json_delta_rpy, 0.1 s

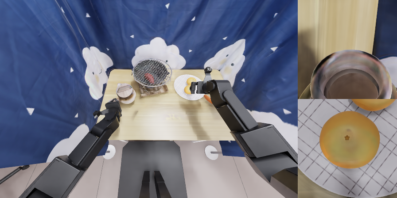R 549 -289 153, 53 -1 -85, -2 -100 0, 95. L 489 230 108, 88 17 -45, 45 6 89, 31. Base. Camera 219 23 638, 48 -1 -88, -2 -100 0

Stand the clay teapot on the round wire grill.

{"right": {"grip": 0.96}, "left": {"position": {"x": -0.8, "y": -1.3, "z": 1.2}, "rotation": {"roll": -0.2, "pitch": -0.2, "yaw": 0.0}, "grip": 0.00}}
